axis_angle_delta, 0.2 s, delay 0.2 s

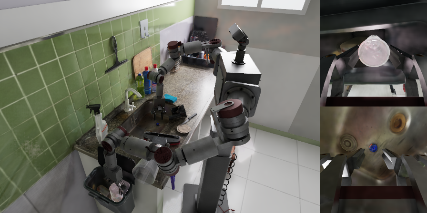R 412 -183 63, 5 0 -100, 95 30 5, 44. L 538 471 71, 4 -4 -100, -91 41 -5, 59. Camera 218 1063 1040, 12 -82 -56, -99 -14 0

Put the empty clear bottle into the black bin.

right position: 1.4 -1.1 10.4; rotation: -0.85 -0.42 0.33 9.1; gripper: 5.7
left position: 0.0 0.0 -0.1; rotation: 0.86 -0.32 -0.40 0.5; gripper: 7.0
